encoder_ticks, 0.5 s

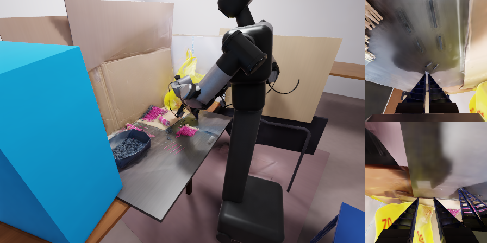R joints 22 -27 31 -137 12 68 125, 243 -187 34, 47 0 -88, 0 100 0, 40. L joints -46 11 -47 -75 56 83 -16, 253 -81 7, -24 -30 -92, 79 -62 0, 9. Camera -85 1032 645, 32 -81 -50, -93 -37 0
2300,1744,2396,494,2179,2823,3474,40,1528,2168,1513,1193,2690,2996,1866,9

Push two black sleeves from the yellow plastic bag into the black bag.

2300,1744,2396,494,2179,2823,3474,40,1528,2184,1523,1159,2696,3017,1848,2
